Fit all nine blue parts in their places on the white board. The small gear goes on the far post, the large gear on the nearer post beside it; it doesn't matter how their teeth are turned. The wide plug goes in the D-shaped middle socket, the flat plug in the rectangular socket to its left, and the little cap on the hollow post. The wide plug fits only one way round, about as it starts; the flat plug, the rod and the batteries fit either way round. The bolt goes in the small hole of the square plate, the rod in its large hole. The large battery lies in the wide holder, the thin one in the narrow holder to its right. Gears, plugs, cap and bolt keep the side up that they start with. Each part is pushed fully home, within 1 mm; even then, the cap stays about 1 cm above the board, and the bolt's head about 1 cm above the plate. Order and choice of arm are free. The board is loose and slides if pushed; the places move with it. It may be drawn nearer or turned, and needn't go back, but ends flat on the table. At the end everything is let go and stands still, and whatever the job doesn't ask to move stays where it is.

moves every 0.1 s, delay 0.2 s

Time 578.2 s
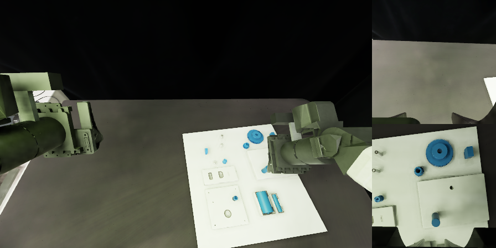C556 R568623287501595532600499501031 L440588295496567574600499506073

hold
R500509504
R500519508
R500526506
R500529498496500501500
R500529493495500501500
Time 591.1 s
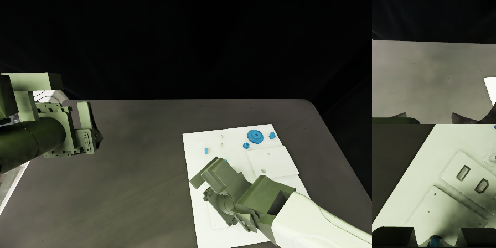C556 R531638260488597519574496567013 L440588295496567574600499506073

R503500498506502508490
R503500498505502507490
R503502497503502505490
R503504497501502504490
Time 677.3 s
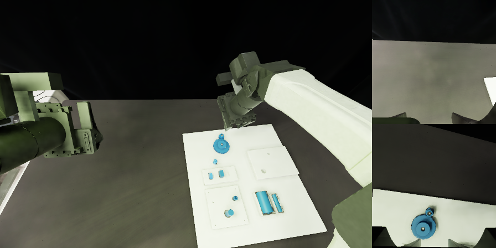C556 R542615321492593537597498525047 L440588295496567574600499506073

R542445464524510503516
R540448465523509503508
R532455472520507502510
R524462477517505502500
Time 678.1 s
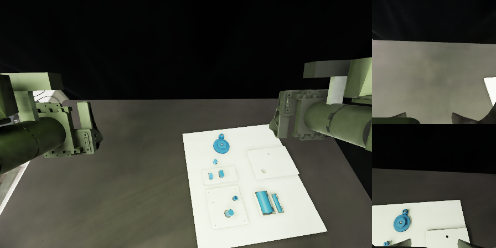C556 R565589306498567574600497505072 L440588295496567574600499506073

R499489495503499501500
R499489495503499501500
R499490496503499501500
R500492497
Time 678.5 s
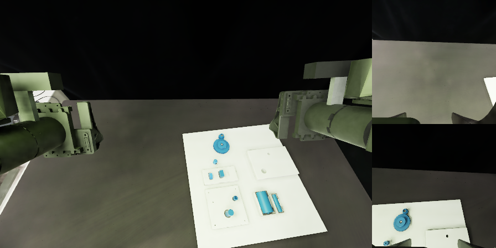C556 R565589306497567574600497506072 L440588295496567574600499506073

R500496498
hold
hold
hold
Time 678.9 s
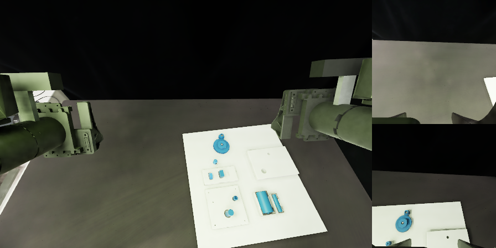C556 R565586305496565576600498507072 L440588295496567574600499506073

hold
hold
hold
hold
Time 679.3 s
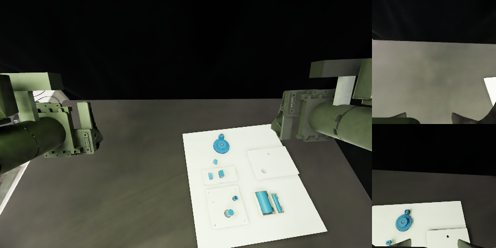C556 R565587305496566575600498507072 L440588295496567574600499506073

hold
hold
hold
hold
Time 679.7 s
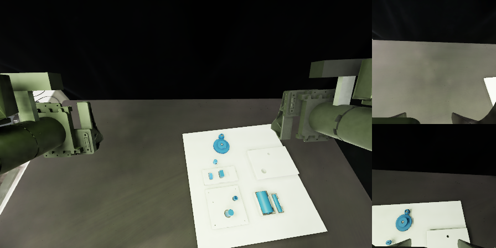C556 R565587305496566575600498507072 L440588295496567574600499506073

hold
hold
hold
hold
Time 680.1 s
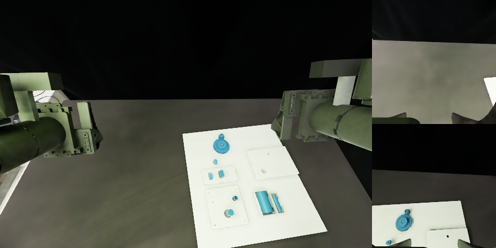C556 R565587305496566575600498507072 L440588295496567574600499506073

done
